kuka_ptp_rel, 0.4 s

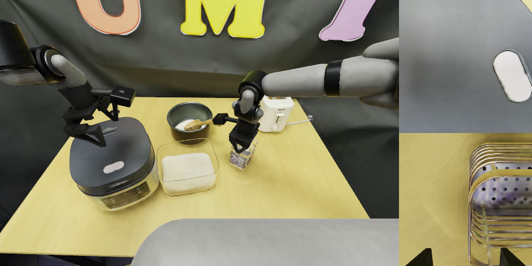R joints -74 23 -85 -83 71 64 -7, 461 -82 139, 0 -1 -100, 84 -55 0, 36. L joints -103 78 -101 -105 22 10 -66, 385 296 302, 1 -17 -99, -100 1 -1, 89. Torso joints 640. Base. Camera 64 60 623, 69 0 -72, 0 -100 0

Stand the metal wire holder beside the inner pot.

R: PTP_REL {A1 1.74, A2 -0.51, A3 -0.06, A4 1.56, A5 -1.52, A6 -1.93, A7 0.62}
R: GRIP(35.8)
L: PTP_REL {A1 0.00, A2 0.09, A3 0.19, A4 -0.15, A5 0.08, A6 0.22, A7 -0.24}
L: GRIP(90.0)
